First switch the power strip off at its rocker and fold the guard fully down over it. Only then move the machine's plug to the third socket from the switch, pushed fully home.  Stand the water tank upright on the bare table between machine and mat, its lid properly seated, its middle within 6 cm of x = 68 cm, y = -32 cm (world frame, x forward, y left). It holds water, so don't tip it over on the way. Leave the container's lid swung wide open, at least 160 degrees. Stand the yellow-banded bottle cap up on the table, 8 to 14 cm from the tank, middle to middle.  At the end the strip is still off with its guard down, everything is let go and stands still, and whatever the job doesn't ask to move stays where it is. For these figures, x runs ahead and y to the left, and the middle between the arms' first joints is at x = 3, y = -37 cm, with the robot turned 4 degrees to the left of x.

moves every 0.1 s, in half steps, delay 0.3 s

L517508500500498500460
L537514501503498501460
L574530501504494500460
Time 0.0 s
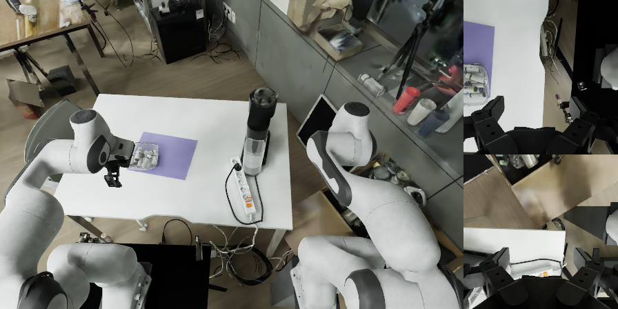C558 R589735379501600500496500400085e583652260 L398738372500600497495497400085e394652256

L608544501506492500460
L646562499508488499460
L665576497508488499460
L675584498507486497474
L678586499506486498490
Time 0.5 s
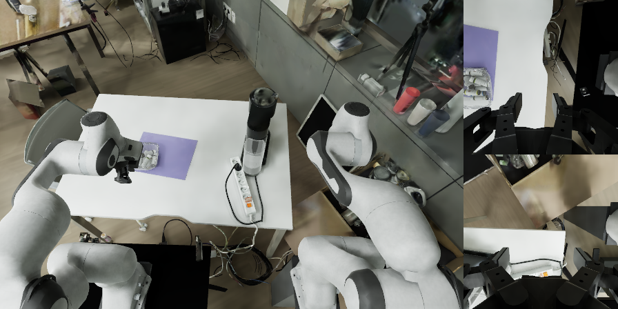C558 R589735379501600500496500400085e583652260 L404739373499600500497499400041e395652256

L679588501504484499500
L679588502503484497500
L682588504503484497500
L685584505502484495499
L687582506500484496499
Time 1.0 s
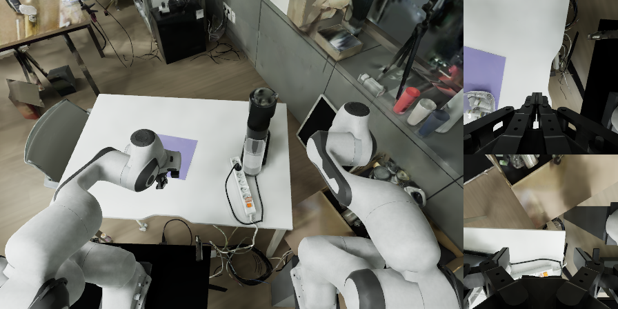C558 R589735379501600500496500400085e583652260 L438752372497599509505510401001e397649263

L687582510501486497499
L683584516502486499499
L684584520503486497499
L686588519500484494499
L690590518499484492499
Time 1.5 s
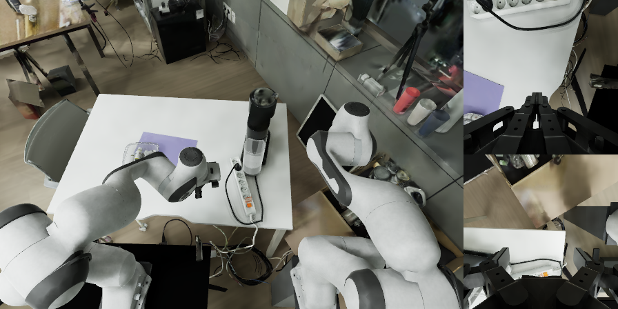C558 R589735379501600500496500400085e583652260 L470765371495598517513517402001e407645283

L683596516497484493499
L672602512494486496499
L642610511494488500499
L618614511497490503499
L584620516500492504499
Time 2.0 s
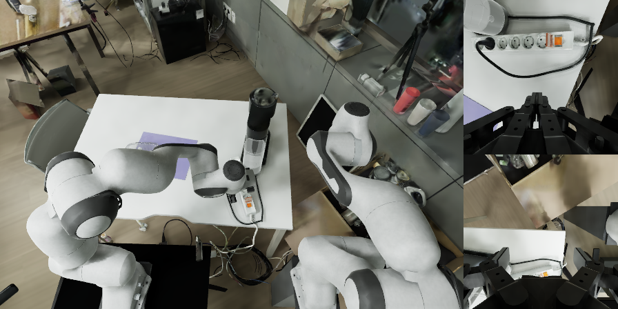C558 R589735379501600500496500400085e583652260 L502777373496597523521524405001e416650316

L559622518500494504499
L539604517
L528586517
L520554513
L517530510
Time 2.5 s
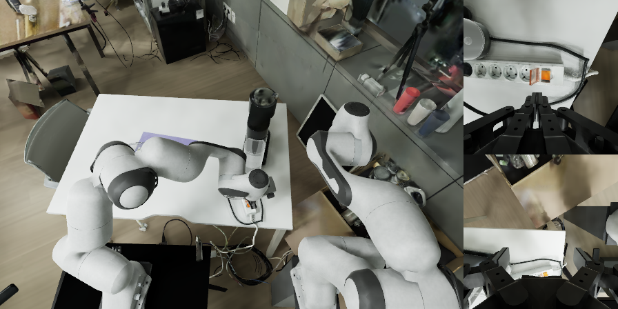C558 R589735379501600500496500400085e583652260 L520796373495598521525522406001e430665336

L514514507
L511508506
L509508505
L505510502
L504512500
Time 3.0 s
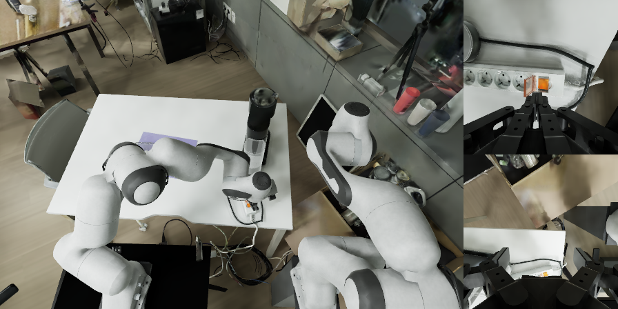C558 R589735379501600500496500400085e583652260 L522804375494598520526521406001e434672340

L503510501
L501506502
hold
hold
L498496501
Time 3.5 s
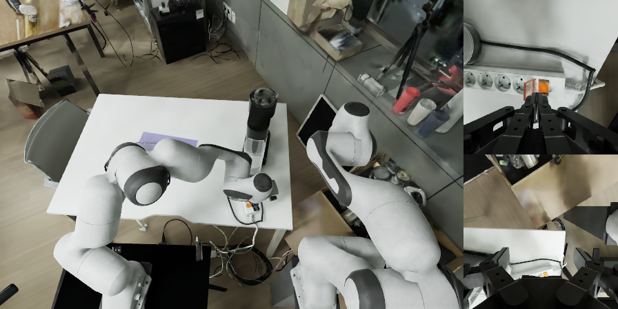C558 R589735379501600500496500400085e583652260 L523805375494598521526522406001e435673340

L497496499
L497496499
L497496499
L497496499
L497496499
L497496499
L497496499
L497496499
L497496499
L497496499
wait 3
L496512500
L496528500500502500499
L495548498
L494566496500504500499
L498576494
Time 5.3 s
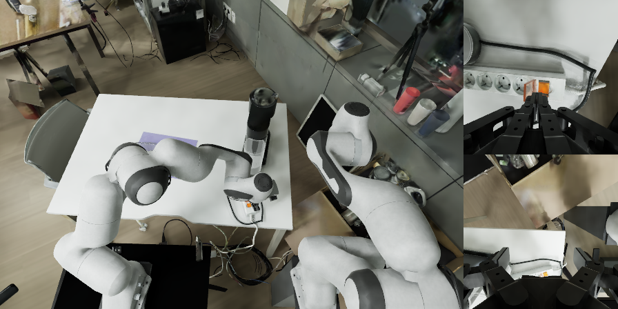C558 R589735379501600500496500400085e583652260 L523805375494597521526522406001e436673341

L503578490
L510560492
L513542495498500494499
L517526500498500494499
L518518502500500494499
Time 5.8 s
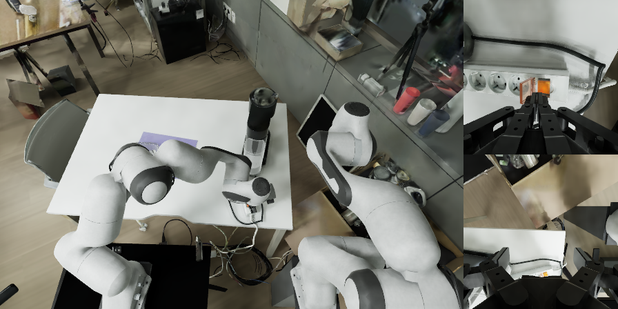C558 R589735379501600500496500400085e583652260 L520812375492597523523524406001e437676342

L518520502500500494499
L518524502
L513528501
L513530499
L513530499
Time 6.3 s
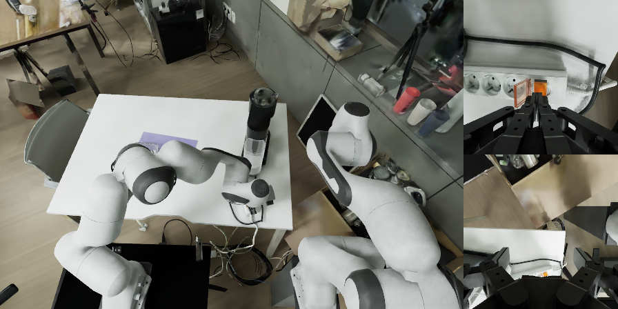C558 R589735379501600500496500400085e583652260 L521815375493597522523523405001e438677343

L513530499
L513532499
L512532502
L512536502
L512538502
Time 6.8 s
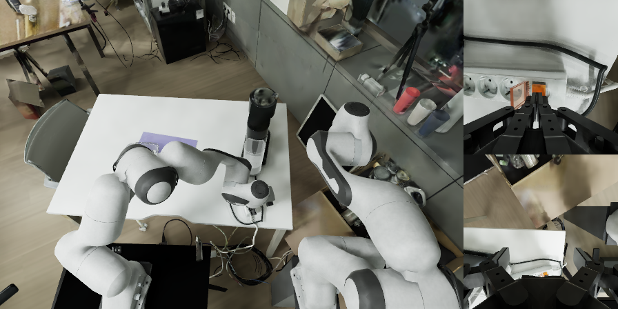C558 R589735379501600500496500400085e583652260 L521817375493597522523523405001e439679343

L511534500
L511532500
L511520500
L512508502
L512486502
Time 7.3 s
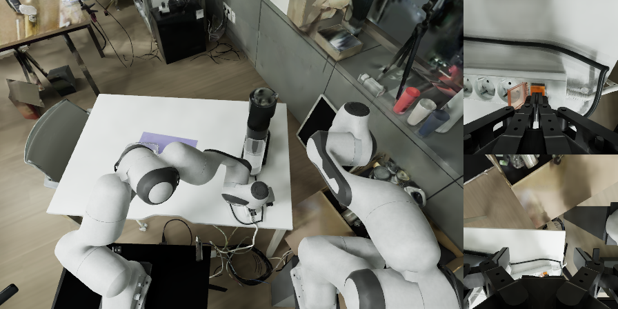C558 R589735379501600500496500400085e583652260 L521818375493597523523524405001e439679343

L512464502
L510444503
L504430499
L496432495
L486442493494498502499
L479464489493498503499
L475482486493500503499
L474494484491500504499
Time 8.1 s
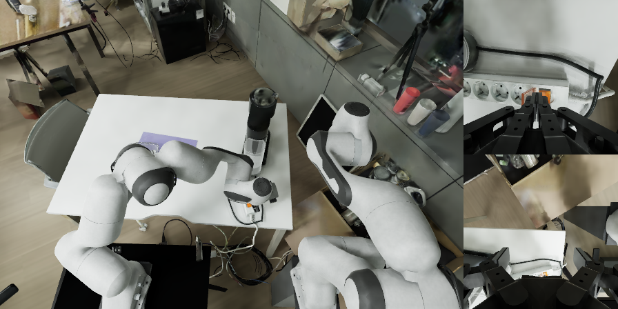C558 R589735379501600500496500400085e583652260 L525810377496597525524525406001e438676342

L476498484491500504499
L480498482491500504499
L483496483491500504499
L484496487493500503499
L489494494
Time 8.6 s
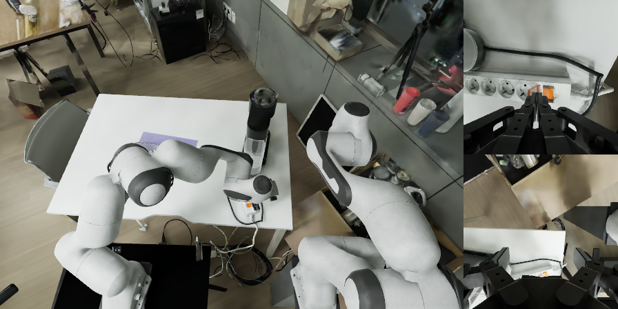C558 R589735379501600500496500400085e583652260 L524807377496597525524525406001e437674340

L492494497
L497496499
hold
hold
hold
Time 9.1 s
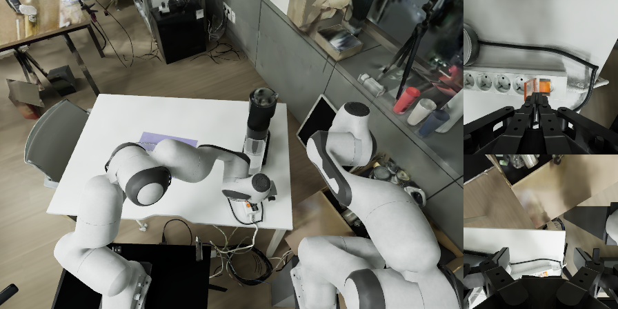C558 R589735379501600500496500400085e583652260 L522806376494598521523522405001e436673340

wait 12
L498502518
L493502537
L486500563
L484500586
L486508585
L490520573
L499542546
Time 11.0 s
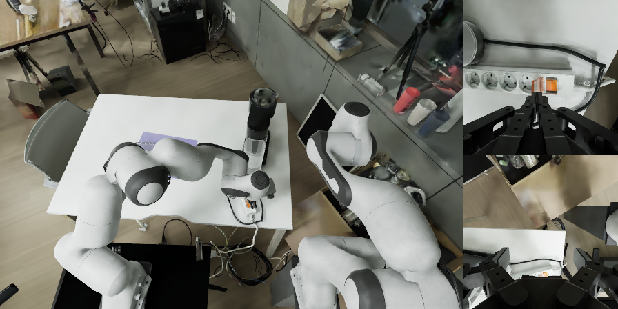C558 R589735379501600500496500400085e583652260 L521806378494597522523523405001e435672340

L507560523
L515560500
L523552489
L529534476502502495499
L532518468507502495499
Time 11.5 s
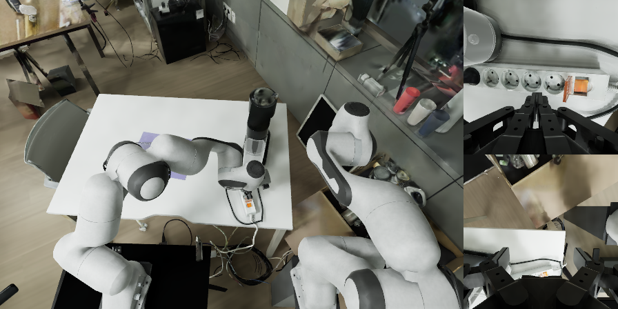C558 R589735379501600500496500400085e583652260 L516809390492597521524522406001e434675344

L532508462507502495499
L530504456507500495499
L522508457507500495499
L514510460507500495499
L507512469507500495499
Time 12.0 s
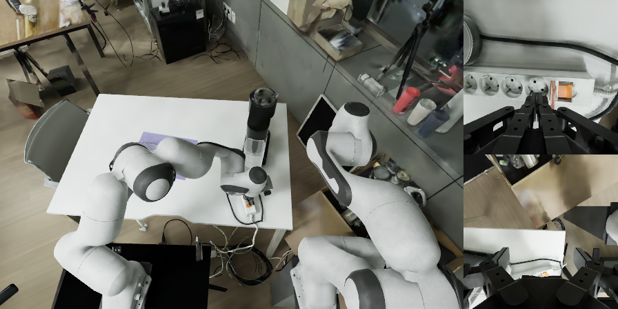C558 R589735379501600500496500400085e583652260 L519814383492598519523520405001e437678345

L505514479507500495499
L503514490509500494499
L503516497509500494499
L503516501509500494499
L503516503507500495499
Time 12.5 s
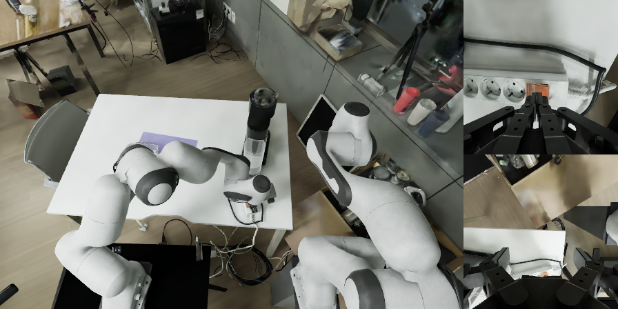C558 R589735379501600500496500400085e583652260 L522815376492598518523520405001e440678343

L506518504507500495499
L506520504507500495499
L508520503506500493499
L509522505506500493499
L510518505506500493499
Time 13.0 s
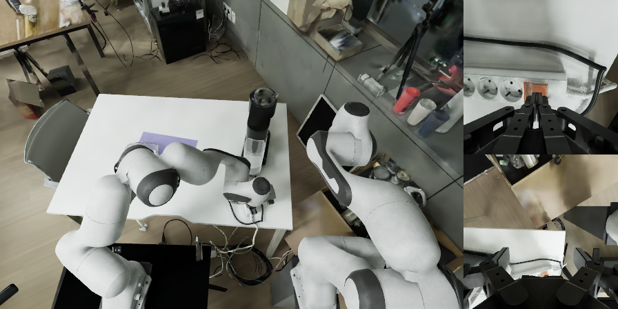C558 R589735379501600500496500400085e583652260 L521817375492598519523520405001e440678342

L510518505506502493499
L510502505506502493499
L510486505506502493499
L510462505506500493499
L510438503506500493499
L508428503507500495499
L500428500
L490448497
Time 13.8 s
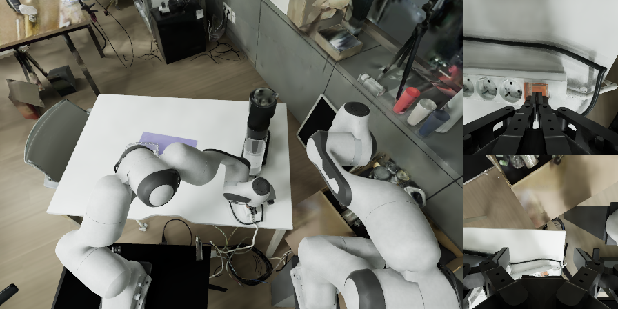C558 R589735379501600500496500400085e583652260 L522816375492598520523521405001e440678342

L483470496
L481486495
L483494494
L485494495
L488492496
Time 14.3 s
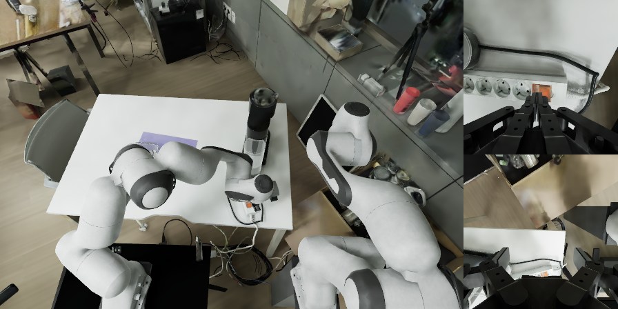C558 R589735379501600500496500400085e583652260 L524807376494597523524523406001e439674339

L490490497
L493490498
L495492498
L499496498
hold
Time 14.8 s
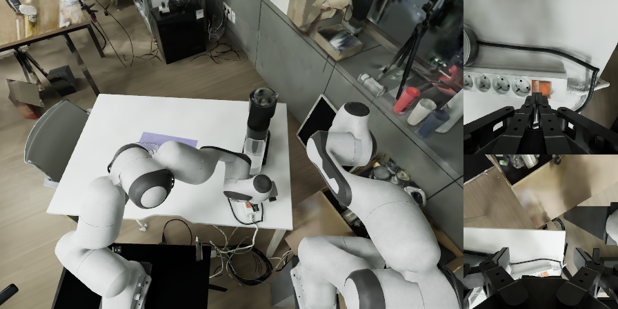C558 R589735379501600500496500400085e583652260 L523807376494597522524523406001e438673339

hold
L504504500
L503504501
L503502501
L503502501
L503502501
L503502501
L503502501
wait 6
R491512510501502504470 L494496513498504494540
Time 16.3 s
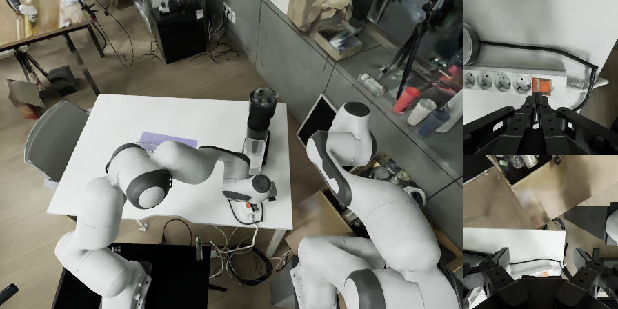C558 R589735379501600500496500400085e583652260 L522806375494597522524523406001e437672339

R483522522500502506470 L489490526496508491540
R464548544501504514471 L474476553493516481540
R446574564500508522486 L457462577490522476539
R430602584499510526500 L442446594488528470526
R422620597497512531500 L434434601488530468513
R419630605495512532500 L433430597487532467500
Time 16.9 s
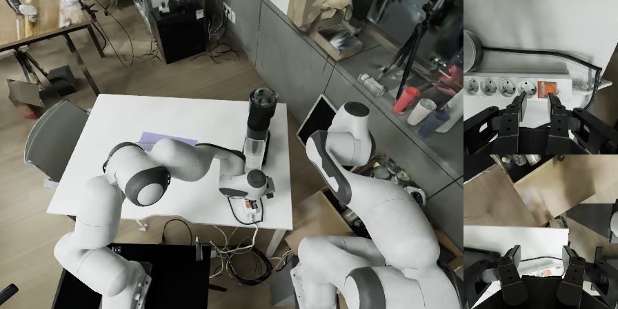C558 R587737382498600502495502400055e583651263 L522805380501598520520519404035e433672341

R418632608496512534500 L438432593487532467500
R420628613498510533500 L444436587487532467500
R421624617498510533500 L454442585486534465500
R426618617499510530500 L469452585485534463500
R428614617500508528500 L479460588481532462500
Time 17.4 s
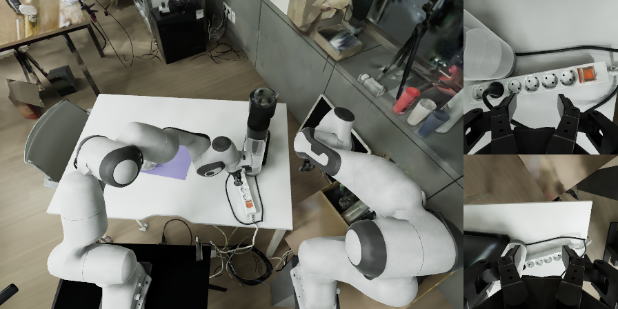C558 R572756398479598505488503401055e585645286 L509794402525596509504508400055e412670349

R436600605500506522500 L505472588481526469500
R442586594500504515500 L524480589483522472500
R443570585499502509500 L552494583486514482500
R438556578502502506500 L569506576489510487500
R437542564 L577510558491506493500
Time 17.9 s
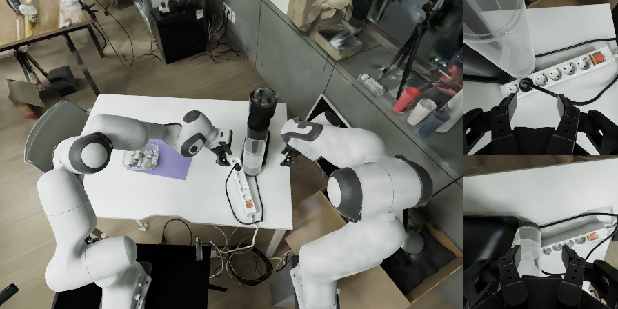C558 R558776415462592507482500402055e582646317 L498784421543590498487504401055e391677357

R439532552 L580512544494506496500
R446522536 L572512523496504500500
R453516527 L560510511496504501500
R469510521 L540508504495504504500
R481508516 L523506504495502504500
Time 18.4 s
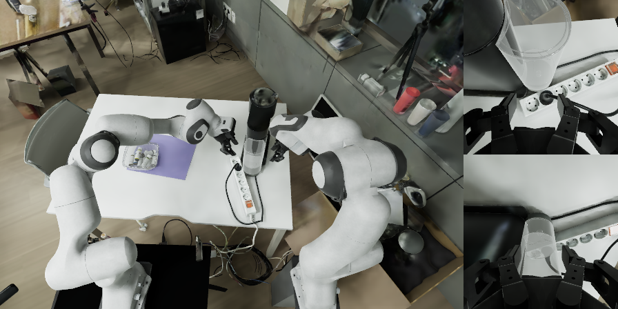C558 R548784425459591507482500402055e577652332 L507784433550586493483502402055e392689365

R490508513 L512504504495500504500
R494510511 L506504504
R494510511 L505506502494500502500
R494510511 L506506500494500502500
R495510509 L509504501
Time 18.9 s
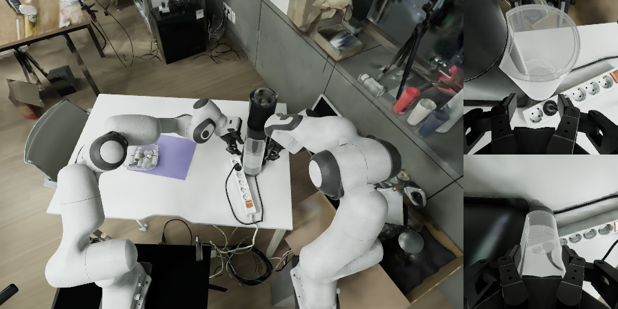C558 R543784427459591507483500401055e576653334 L512785434550586493481502402055e397692366

R494508507 L511502500
R495506504 L509502501
L504500500
hold
R502496499
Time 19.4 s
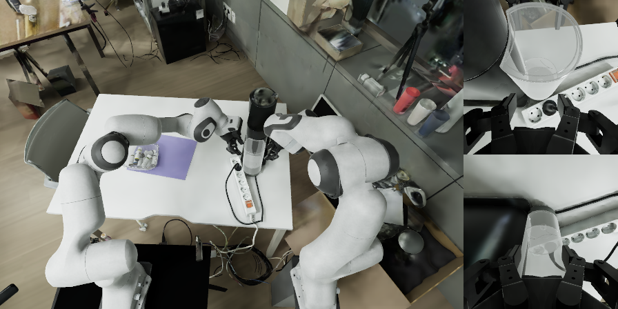C558 R543786428459591508481500402055e576653335 L513785434549587491481500402055e398693367

R501496497 L496498500
R501496497 L496498500
R501496497 L496500500
R501496497 L496500500
R501496497 L496500500
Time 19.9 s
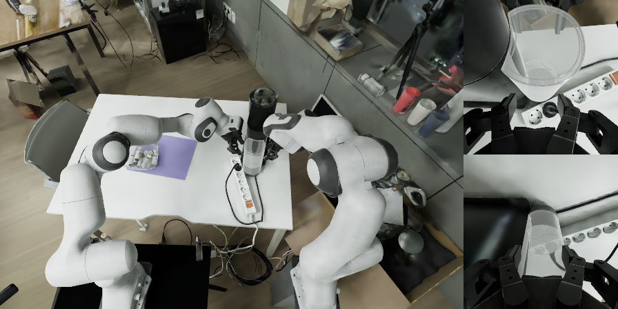C558 R543786429459591508480500402055e575654335 L513785434549586490481500402055e398693367

R501496497 L496498500
R501496497 L497498499
R501496497
R501496497
R501496497
R501496497
R501496497
R501496497
R503498497
R503500497
R502500495
R502502495
R502502495
R498502494 L507498495
R494502496 L514498492
R488500498 L518498491
R485500500 L522500491
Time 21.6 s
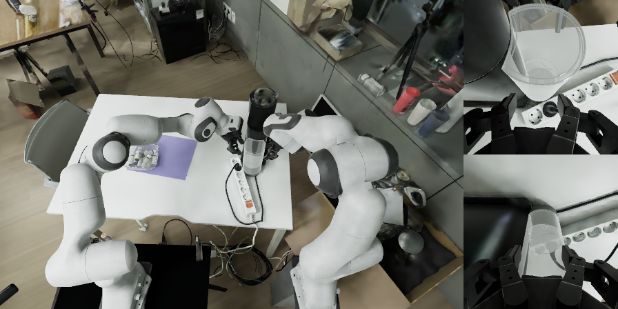C558 R542785429459591508480500402055e575654335 L513785434549586490481500402055e398693367

R483500500 L522500491
R481498501 L521500494
R479498502 L522500496
R480496504501500502500 L521498498
R476496505 L526498496501500497500
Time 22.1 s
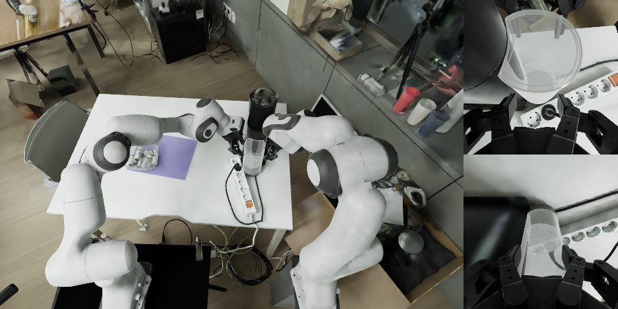C558 R542786428459591508480500402055e575654335 L515785433549586490481499402055e399693367

R472494507501498502500 L533496491
R466494507500498504500 L542494488500500494500
R458492508 L552492484500500494500
R450490509500498506500 L561490480499502492500
R441488508500496506500 L568488477498502490500
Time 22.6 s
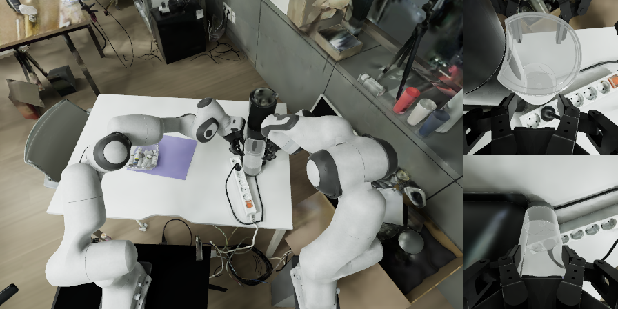C558 R540785428458591508480499402055e575654335 L516785433549586490481499402055e399693367

R432484503503494507500 L574486469502502488500
R426480499507494508500 L578482463505502485500
R424476491509494507500 L577480455509502486500
R423474485513492506500 L575476449511504485500
R421472480517490506500 L570474444516504485500
R418470478517490506500 L568474443516504485500
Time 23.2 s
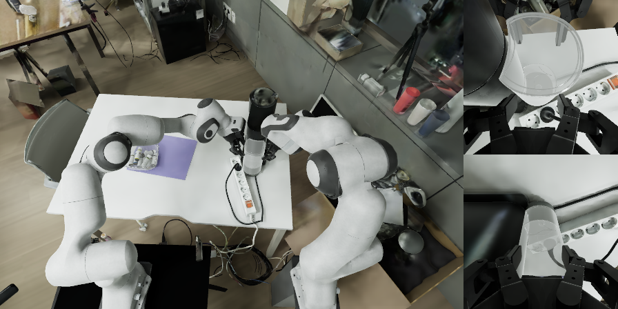C558 R540786428458591508479499402055e575653335 L516785432550586490482500402055e399693367

R416470477517488506500 L567474441518504484500
R413470476517488506500 L565474440519504484500
R411468477518488508500 L563472443519504484500
R410466479520488507500 L564472445520504486500
R411456488516488509500 L563466452516502485500
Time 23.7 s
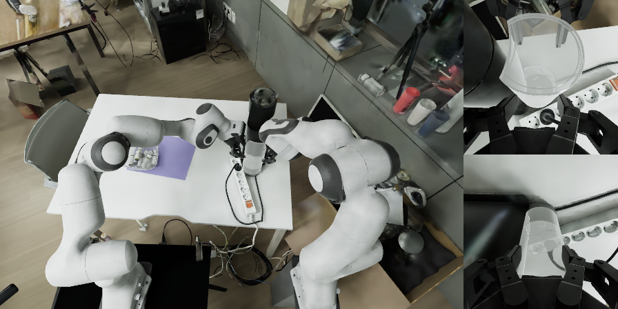C558 R540785425460590516478508403055e575652331 L517784429551586497481507402055e399688365

R413446493512488508500 L564458460512502487500
R415434497504488509500 L565448464506502487500
R418426498500488511500 L566438465499504487500
R421416497491490510500 L563428464493504488500
R424410493485490512500 L563422462486504491500
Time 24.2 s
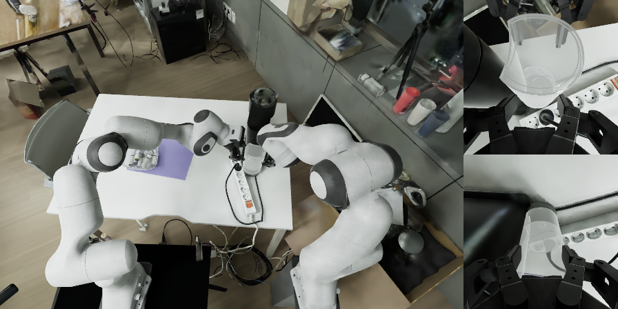C558 R540784421462589523479516404055e575650327 L516783426552585503482515403055e398684362

R429408494481490512500 L563420462479504491500
R436408495479492513500 L564418466477504492500
R441416502480492510500 L564426472477504492500
R445426507482492509500 L563436480479504491500
R444444511488492509500 L562452482485502489500
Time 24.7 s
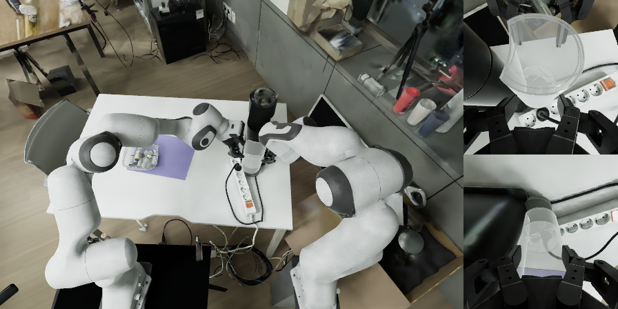C558 R538775420460590517479509403055e577648321 L515774424551586499482509402055e396680360

R444458511494492507500 L562466484490502487500
R444466511498492505500 L564476481494502485500
R445470509497492503500 L563480480494502485500
R445470509497492503500 L563480480494502485500
R446470511499492503500 L564480481494502485500
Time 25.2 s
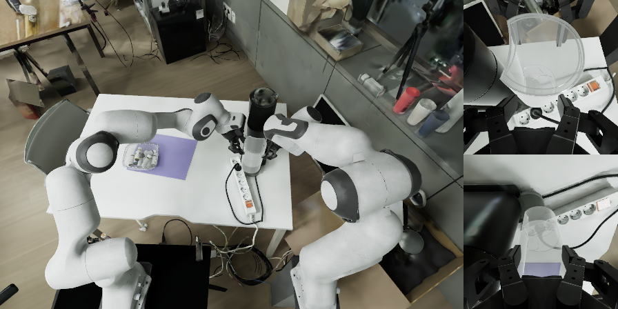C558 R538769419457590510478501402055e579646318 L515768424548587492482501402055e396679359

R446470511500492504500 L564478481494502485500
R446470511500492504500 L564478481494502485500
R448458510500492504500 L558468484495502487500
R451446511497492503500 L550456485493502488500
R446424511497492503500 L546434486493502488500
R444404509498494505500 L542414486493502488500
R432400512498496505500 L532412489495506487500
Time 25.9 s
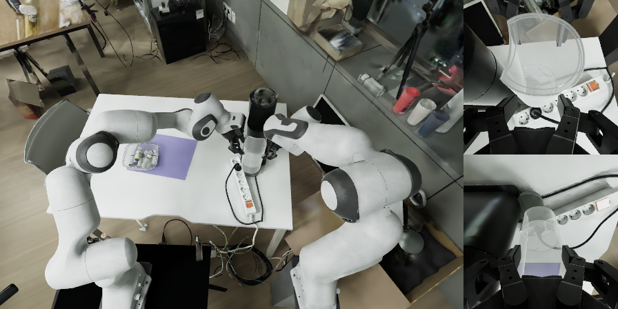C558 R538768419458590509478500402055e579646317 L515768424548587491482500402055e396679359

R423404513 L522416491496508489500
R402424519500502504500 L503436497496512489500
R384442522499506503500 L486454503495516487500
R367460527499510503500 L469470508493522488500
R358470532499512503500 L462478513493524488500
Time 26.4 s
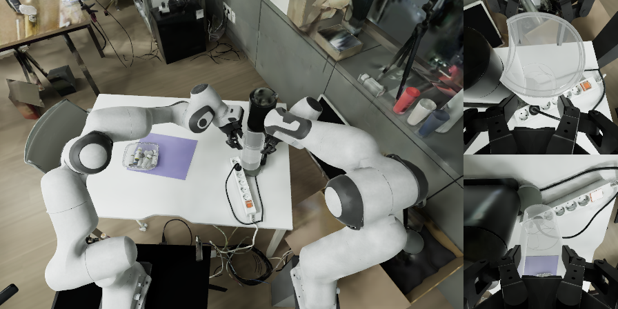C558 R535758420457590508477498403055e580645313 L512758425548587489481498402055e393676357

R377480536501510502500 L479478513494520485500
R381492542501510502500 L483480517494518485500
R382502549501510502500 L483482522495520483500
R396504547500508500500 L495482519495518483500
R392510558500510500500 L492492529493518481500
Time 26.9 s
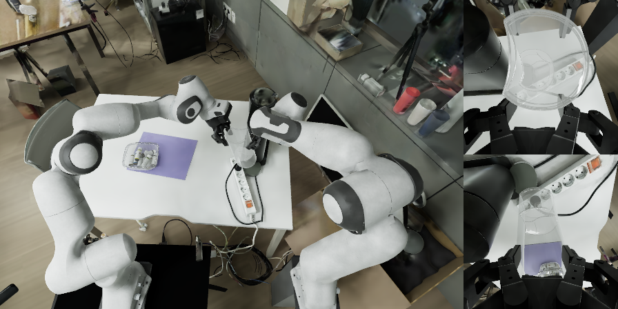C558 R519752421456589511468496405055e578645313 L497756428544588482472495404055e387675356

R389516567501512502500 L491500536491520482500
R401514565503510501500 L501504534491518482500
R403522575503510503500 L504514542491518482500
R404530583503510503500 L506524547491518482500
R416526581503510503500 L514524542493516483500
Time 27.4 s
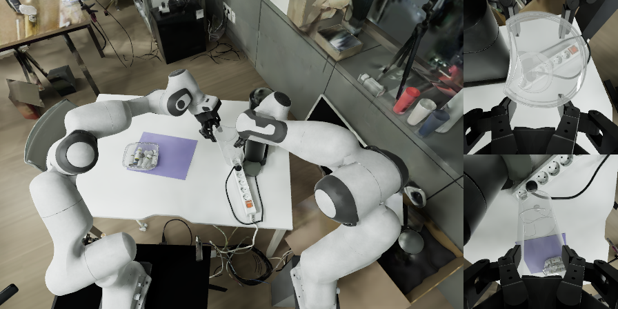C558 R506753424457589512461494408055e574647319 L484757433541588478463494407055e384677356

R417536589505510502500 L517534549494516485500
R419542594505510502500 L518542555495516487500
R426536590507508502500 L525538548496516489500
R423542595507510502500 L522546551496516491500
R422546597507510502500 L522552556496518491500
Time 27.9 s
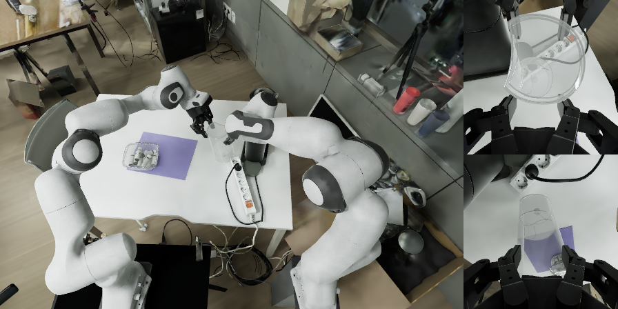C558 R497759431458589514455492411055e568652328 L475762442542586473457492410055e383684361

R426538591508508503500 L525546546496516491500
R429544588508508503500 L528556543496514491500
R432552585508508503500 L530564538497514488500
R438560576509506501500 L534572527498512490500
R441566568509504501500 L538580520496512491500
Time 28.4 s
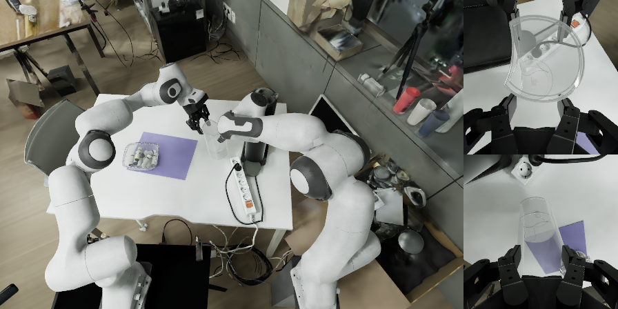C558 R490767440459590516449492414055e563658338 L469769452540586469452492413055e388694367

R448566559509502501500 L543580507496510491500
R451560551508502503500 L547574499496508491500
R454546546510500503500 L549558494497508493500
R456532545510500505500 L551548493497506493500
R456524547511500506500 L551540493500506494500
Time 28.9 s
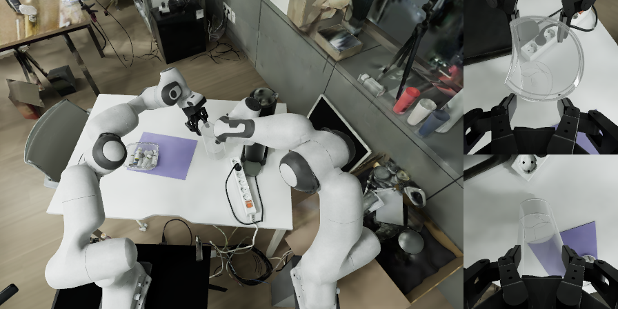C558 R487780445460590517447492416055e559666346 L467781458541586468449492414055e392704371

R456512547511500506500 L551530493500506494500
R456508547511498506500 L550528491500506494500
R456508547511498506500 L550528491500504494500
R456508547511498506500 L550530491500504494500
R456510547511498506500 L550534491499504492500
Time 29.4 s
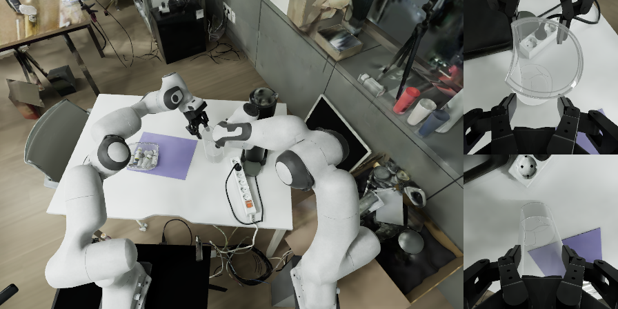C558 R487787445461591517446492416055e557669350 L467788458540585467448491415055e393709372

R456512547511498506500 L550536491499506492500
R456512547512498508500 L550536491499506492500
R456510545511498506500 L551532488500506494500
R457510545511498506500 L551532488500506494500
R457510543509498507500 L551532488500506494500
